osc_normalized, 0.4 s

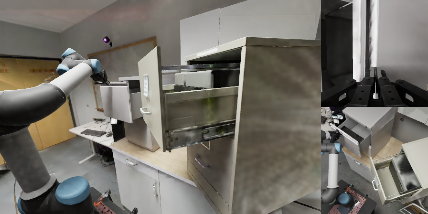R 434 283 640, 72 -17 -67, -68 5 -74, 1. Camera -163 -590 669, 80 55 -23, 55 -83 -6

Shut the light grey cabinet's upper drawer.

[0.000, 0.003, -0.125, -0.021, -0.062, -0.017, 0.99]
